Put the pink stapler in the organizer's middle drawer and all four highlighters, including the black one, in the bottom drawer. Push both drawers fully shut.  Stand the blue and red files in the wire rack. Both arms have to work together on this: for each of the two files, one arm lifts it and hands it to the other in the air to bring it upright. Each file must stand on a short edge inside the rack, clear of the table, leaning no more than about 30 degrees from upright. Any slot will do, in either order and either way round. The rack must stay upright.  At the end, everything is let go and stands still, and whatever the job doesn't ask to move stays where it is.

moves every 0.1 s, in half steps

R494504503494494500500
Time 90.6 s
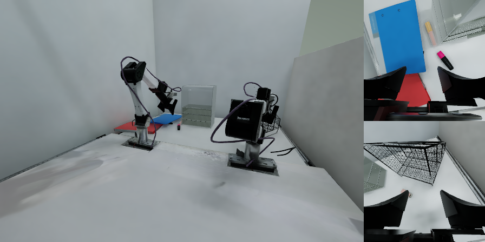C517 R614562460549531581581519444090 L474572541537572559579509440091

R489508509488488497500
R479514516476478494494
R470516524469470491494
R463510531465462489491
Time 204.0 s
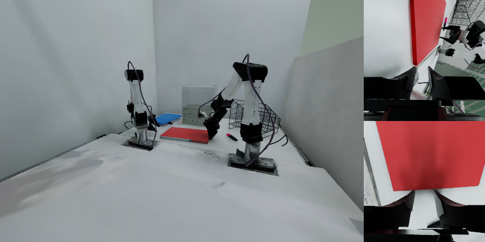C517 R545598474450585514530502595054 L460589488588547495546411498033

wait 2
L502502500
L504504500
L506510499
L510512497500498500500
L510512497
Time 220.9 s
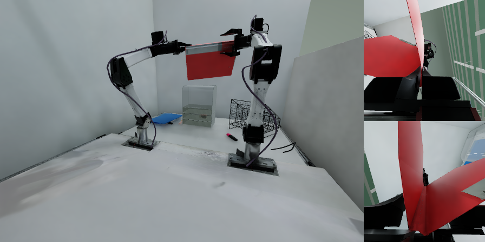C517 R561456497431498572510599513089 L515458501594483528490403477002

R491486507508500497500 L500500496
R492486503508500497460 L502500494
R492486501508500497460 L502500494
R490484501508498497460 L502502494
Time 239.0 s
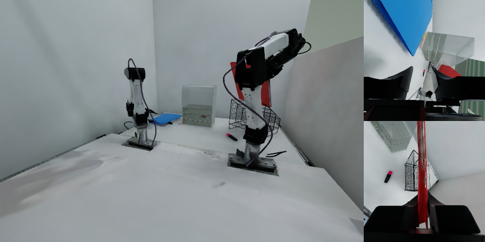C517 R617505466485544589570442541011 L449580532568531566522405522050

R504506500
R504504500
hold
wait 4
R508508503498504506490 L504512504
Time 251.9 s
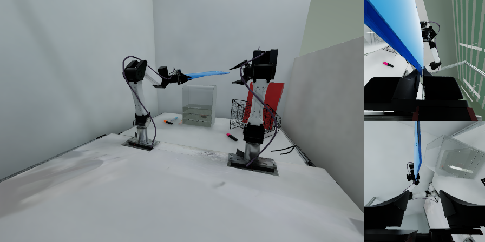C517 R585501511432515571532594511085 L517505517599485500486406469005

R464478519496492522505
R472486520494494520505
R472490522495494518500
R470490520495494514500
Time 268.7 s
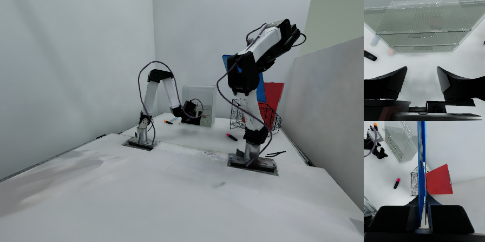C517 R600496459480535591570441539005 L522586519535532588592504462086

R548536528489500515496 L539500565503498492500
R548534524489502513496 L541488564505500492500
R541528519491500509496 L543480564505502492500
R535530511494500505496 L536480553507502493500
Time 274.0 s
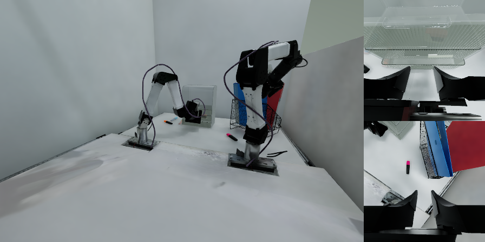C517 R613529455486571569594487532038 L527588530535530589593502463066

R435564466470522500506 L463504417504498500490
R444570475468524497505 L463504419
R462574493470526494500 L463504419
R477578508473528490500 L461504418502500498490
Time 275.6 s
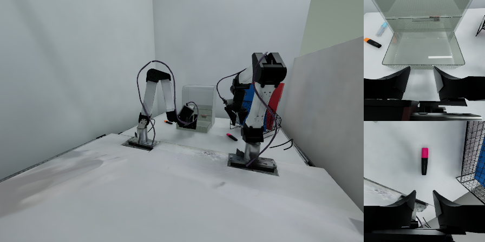C517 R584573465499596527595492531047 L516587504535526590593502463066

R503538538505516488500 L494506498
R501538536503512490500 L496506500
R501536532503512490500 L496504502
R504530530505512490500 L496504502
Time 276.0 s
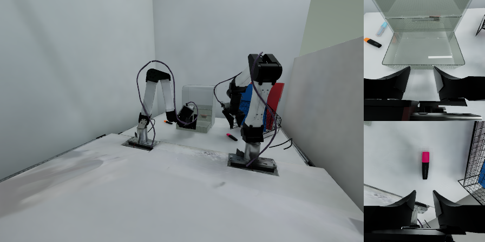C517 R582579469502597523595491529047 L516587503535526590593502463066

R506522529507512491500 L496504500
R506518529507510491500 L498504500
R506516527507510491500 L498504502
R506516529507510491500 L498504502
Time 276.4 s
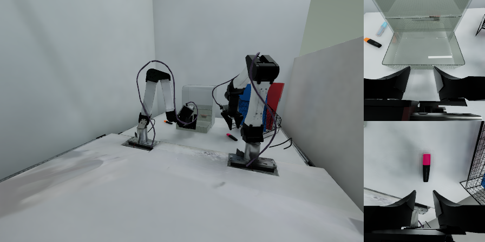C517 R581582470503598521595491529047 L516587503536526590593502463066

R506512529509508493500 L498504502
R508506529509510493500 L498504500
R510500527511508493500 L498504502
R512496525511508493500 L498504502
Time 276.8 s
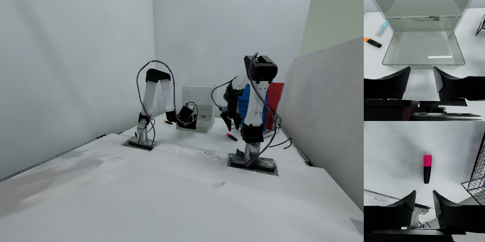C517 R581584470504598519595491529047 L516587503536526590593502463066

R512496525513508493500 L498504502
R512496525513508493500 L498504500
R512496525513508493500 L500504498
R510496521511508493500 L500504498
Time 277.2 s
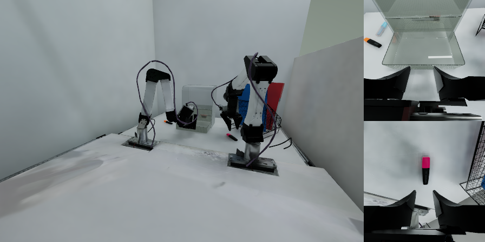C517 R581584472505598521596489527047 L516587503536526590593502463066

R507496515506506495500 L498504500
R503498508 L498504500
R502498504
L500504498
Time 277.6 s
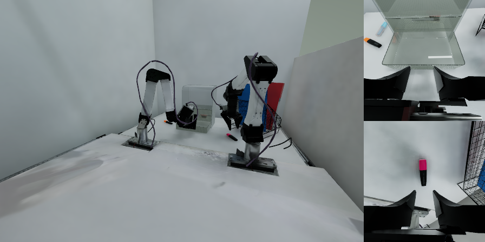C517 R582583474508597524596486524047 L516587503536526590593502463066

hold
hold
L498504500
L498504500
hold
hold
hold
R498500496
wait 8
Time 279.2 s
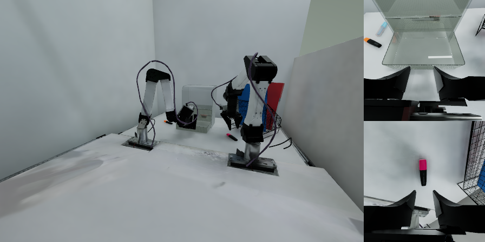C517 R582583474508597524596486524047 L516587503536526590593502463066

hold
hold
R498514506 L500504500500500500514
R495528512 L500502500
R494556522 L500500500500500502516
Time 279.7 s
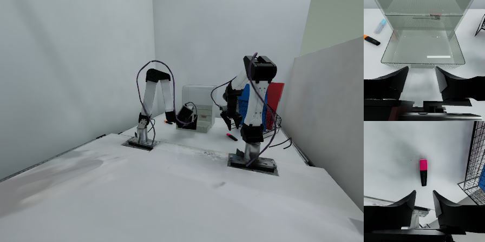C517 R582585474508597523596486525047 L515588503536527589593499463078

R493578532 L506494502503500506505
R496570528 L504494502505500508500
R498564520 L499490490505500508500
R500554520508502503500 L492486475505500508500
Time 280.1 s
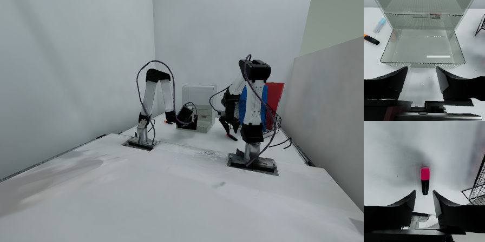C517 R581593477508597521596486526047 L515589503536527589593498463082

R503542516508502503500 L465474483495504512500
R503532508 L438458495487506515500
R504518502 L437462509489502515500
R504512500 L432474526482506523492
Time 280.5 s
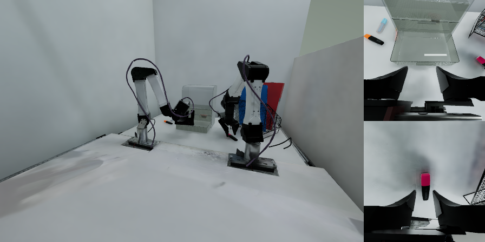C517 R581597479508597524596486525047 L510581500540531586592493461081

R504512496 L427500536477512534492
R504512494 L422506540475516540494
R502510494 L426496544473520538495
R502506498 L434502541473526540495
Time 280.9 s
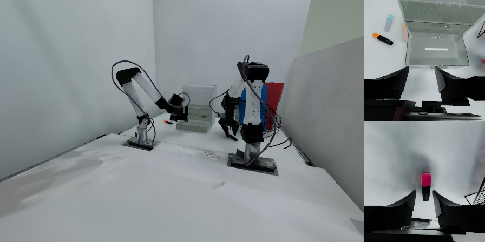C517 R581598479508597524596486525047 L499579509537544582592494462072

R502504500 L438506543470526542500
L454496552473528534494
R502502498 L469486560474530528495
L474484568476528524500
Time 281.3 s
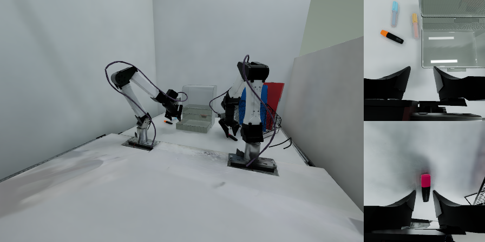C517 R581598479508597525596486525047 L489580517532559574592498461065

L490488545484528521500
L496492548484528519500
L493494558487524517500
L489490583485520515500
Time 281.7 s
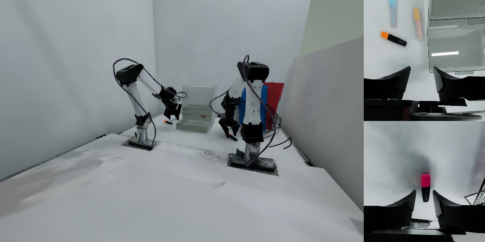C517 R581598479508597525596486525047 L485581527530571563591499458065

L492484570493516511495
L498486568493518511492
L500490570493518511493
L496492592491514513500
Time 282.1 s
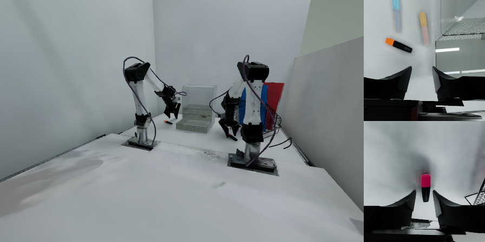C517 R581598479508597524596486525047 L484581537528577557590498457058

L492492576497512512500
L492492572497512512500
L494492572495514510500
L494494596493512511500
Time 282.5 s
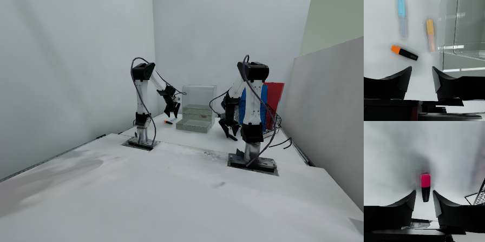C517 R581598479508597524596486525047 L483583546526581553591499458058

L494494578495510510500
L492496572495512512492
L490498569493512511492
L491496588491510511495
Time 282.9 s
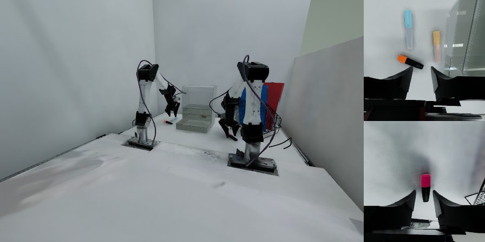C517 R581598479508597524596486525047 L482584560523584549591499460050

L488498573493510509500
L487500557493510509500
L488498543493512509500
L492494548495512510500
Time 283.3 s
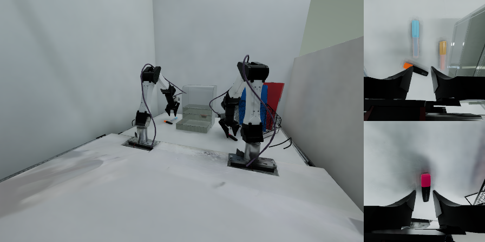C517 R581598478508597524596486525047 L481585569520587545592499461050

L492494546497512508500
L489496535497512508500
L490494529497512508500
L492492529500512506500
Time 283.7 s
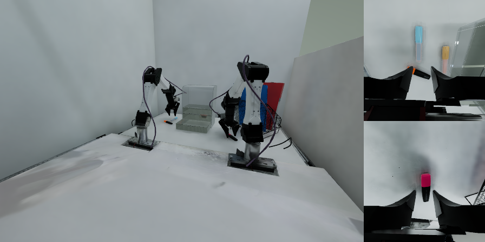C517 R581598478508597524596486525047 L480586573518589542592499462050

L494492530500512506500
L494492530500512506500
L494494530500512506500
L492492523501512506500
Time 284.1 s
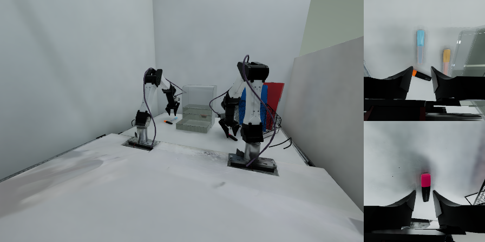C517 R581598478508597524596486525047 L480587576518590541592499462050

L493492515501512506500
L493490511502512504500
L495488514504512504500
L495488516504512504500
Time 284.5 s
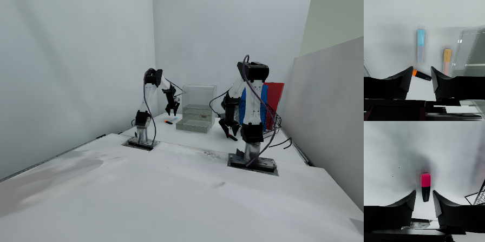C517 R581598478508597524596486525047 L480587576517590540592499462050

L495488516506512504500
L497490514504510504500
L497496508504508502500
L500498504502506502500
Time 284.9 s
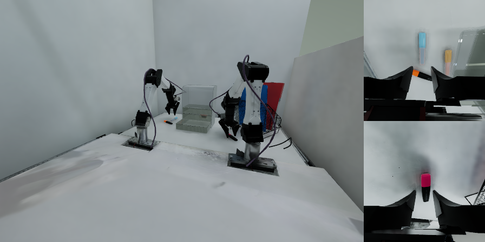C517 R581598478508597524596486525047 L479585578518590541591501458050

hold
hold
hold
hold
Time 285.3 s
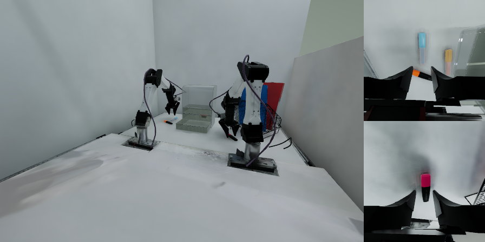C517 R581598479508597524596486525047 L479585578518590541590502457050

R500500500500500500460 L503514508
R500500500500500500460 L507526517
R500500500500500500464 L513550533
R500500500500500500478 L520564546
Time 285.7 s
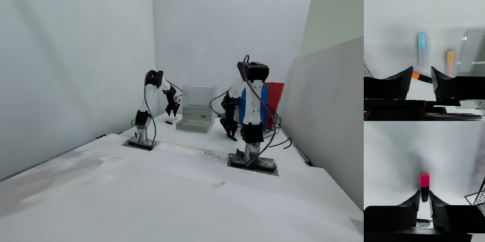C517 R581598479508597524596486525023 L479589579517591539590502456050

R500500500500500500478 L518550544
R500484500500500500478 L519540540506500497500
R500466500 L519528536506500497500
R489440507502492498490 L517510534508500497500
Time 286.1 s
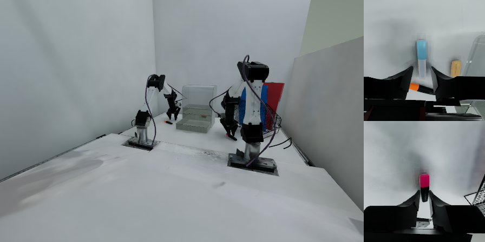C517 R581597479508597523596486525023 L481599584517591538590501456050

R479418514504482496490 L514502525508500497500
R479424514504482496490 L509498513506500497500
R466438519506468497490 L509498509
R458458521504458494490 L507498507
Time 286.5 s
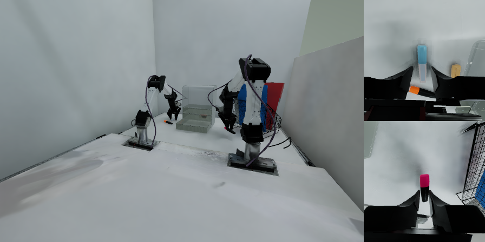C517 R578587483506596527594485531023 L482599586518590539590501456050

R448468524505448492490 L508498505
R441468537507444491490 L506500502
R440472543509442491490 L504500500
R442478543507442489490 L504502498
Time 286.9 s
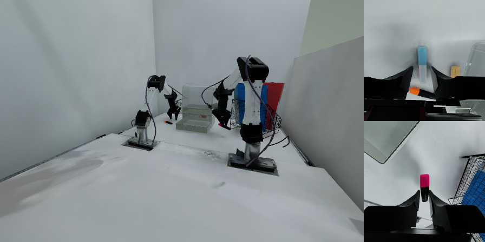C517 R569583489502595532583481552023 L482599587518589541590502456050

R440482541507442489490 L502502496
R438482545507442489490 L500502494
R434480549507440491490 L499504494
R432482551507440491490 L499504494
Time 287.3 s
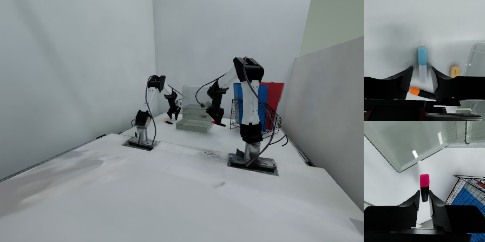C517 R561580496498594535567475570023 L482599587518589541590502456050

R427482552507440491490 L499502494
R421484554509440491490 L498502496
R443490537507454493490
R441492537507456493490
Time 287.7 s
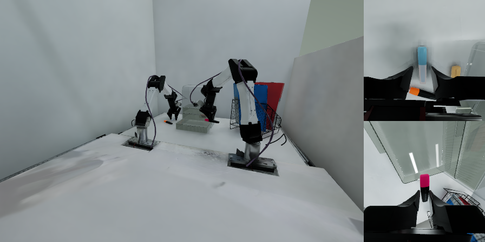C517 R552578503493593537549471582023 L482600586518590541590502456050

R438492541505456492490
R438490543506460495490
R428492546506458495490
R428494542504456494490
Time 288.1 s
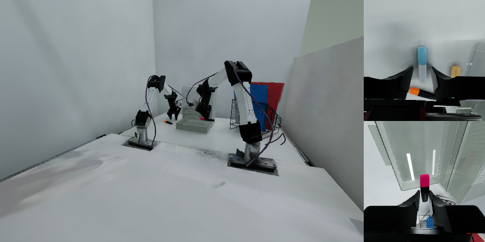C517 R543578511489592538533468589023 L482600586518590541590501456050

R432494543504460494490
R436518541504460494490
R449540532502464494490
R462542521502472496490
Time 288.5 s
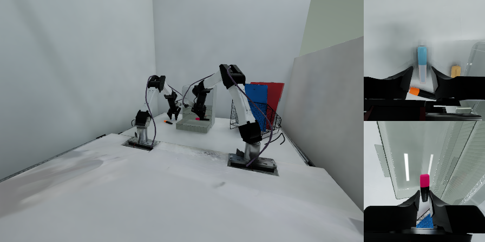C517 R536581517486592536518467593023 L482600586518590541590501456050

R472546518504480498490
R478536518508486503490
R478534518510488505490
R485542511506490502490
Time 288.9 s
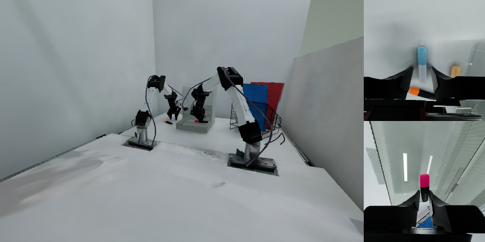C517 R535585519485592536515466593023 L482600586518590541590501456050

R490544503502492500490
R492538503502492500490
R492530503504494502490
R494528503504494502490
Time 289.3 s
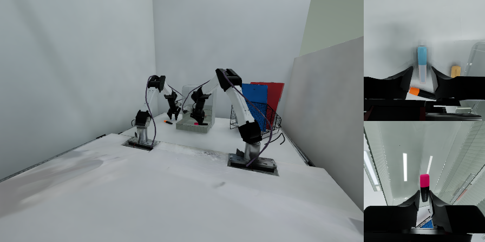C517 R534590520484592536514466593023 L482600586518590541590501456050

R494530501502494502490
R494530501502494502490
R494530500502494500490
R494524498502494500490
